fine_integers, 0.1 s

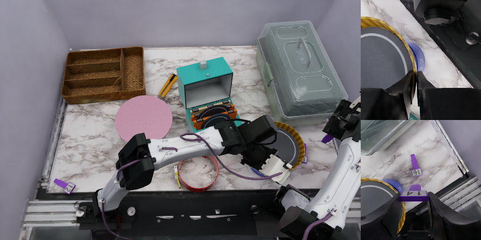R 183 -428 261, 53 -36 -77, -55 -84 1, 37. L 111 -228 158, -29 -67 -69, -72 62 -30, 3. Camera -156 38 956, 48 0 -88, -1 -100 -1
18299,-42826,26119,26589,-7928,9645,3735,11110,-22825,15791,8885,-22974,7567,305

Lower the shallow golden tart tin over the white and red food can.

18302,-42829,26145,26589,-7918,9645,0,11087,-23057,13853,8805,-22987,7665,0
